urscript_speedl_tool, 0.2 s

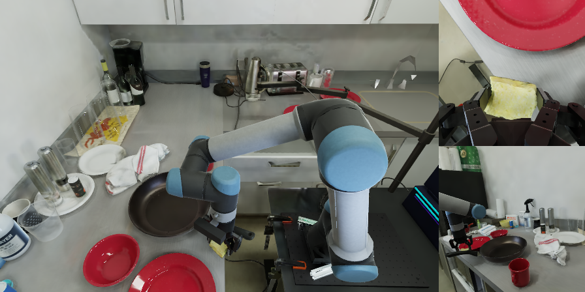R 2 742 412, -6 99 -9, -82 0 57, 64. Camera 801, 0 62 78, 100 0 0

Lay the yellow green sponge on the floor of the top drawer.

speedl(in_tool([-0.058, 0.026, -0.177, -0.11, 0.01, 0.63]), a=5)
rq_move(184)
